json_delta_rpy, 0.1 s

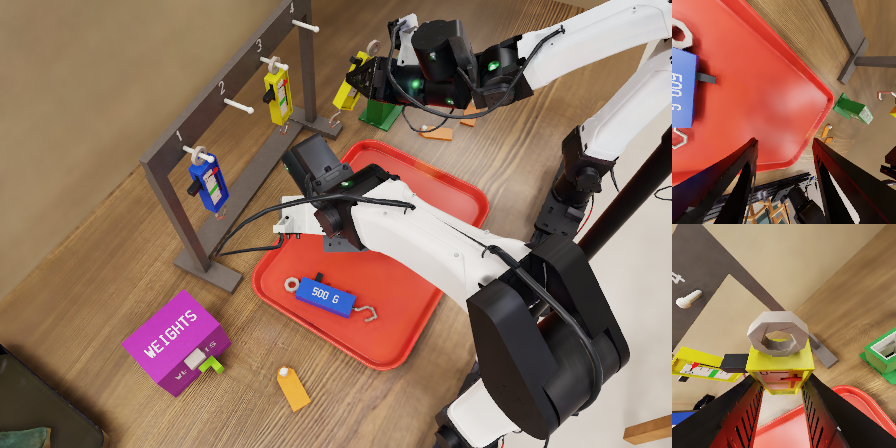R 404 -151 205, 92 -5 -39, -30 -73 -62, 36. L 303 55 134, 21 -47 -85, 46 -72 52, 55. Camera 110 415 794, 26 -44 -86, -86 -51 0

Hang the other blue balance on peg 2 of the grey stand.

{"right": {"position": {"x": 1.2, "y": -0.3, "z": 2.4}, "rotation": {"roll": -3.7, "pitch": 0.8, "yaw": 2.0}, "grip": 0.27}, "left": {"position": {"x": -5.1, "y": 9.8, "z": -4.0}, "rotation": {"roll": 2.7, "pitch": 2.0, "yaw": -2.3}, "grip": 0.60}}
